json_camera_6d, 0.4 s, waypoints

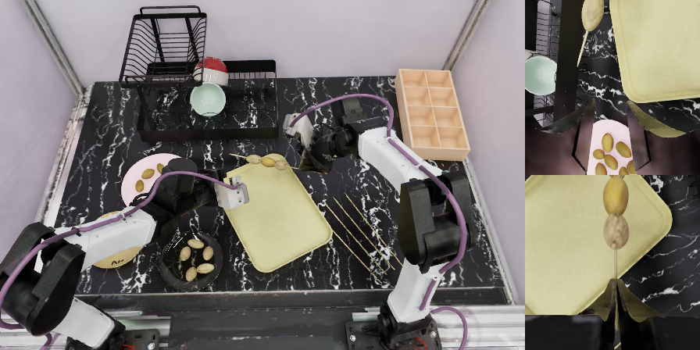R 98 -21 988, -69 20 70, 25 -84 49, 2. L -111 10 978, 57 -29 77, 19 96 22, 33. Camera 956, -1 -53 -85
{"right": {"position": [0.098, -0.021, 0.988], "rotation": [-0.681, -0.508, -0.527, 0.249, -0.838, 0.486], "gripper": 0.002}, "left": {"position": [-0.111, 0.010, 0.978], "rotation": [0.797, -0.023, -0.603, 0.194, 0.956, 0.220], "gripper": 0.033}}

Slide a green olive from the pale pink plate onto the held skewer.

{"right": {"position": [0.101, -0.019, 0.985], "rotation": [-0.635, -0.536, -0.556, 0.258, -0.826, 0.502], "gripper": 0.000}, "left": {"position": [-0.224, 0.044, 0.997], "rotation": [0.574, -0.725, -0.381, 0.749, 0.653, -0.113], "gripper": 0.033}}
